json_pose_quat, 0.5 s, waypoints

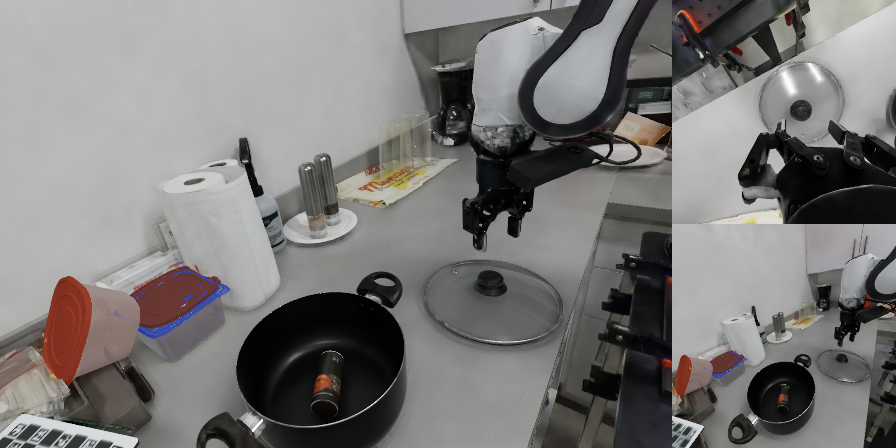R 390 14 135, -2 0 -100, 45 89 -1, 75. Camera 234 589 483, 61 -65 -45, -77 -62 -14
{"arm": {"position": [0.390, 0.014, 0.135], "rotation": [0.011, -0.230, -0.973, 0.005], "gripper": 0.075}}

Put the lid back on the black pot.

{"arm": {"position": [0.396, 0.013, 0.051], "rotation": [0.002, -0.221, -0.975, 0.001], "gripper": 0.074}}
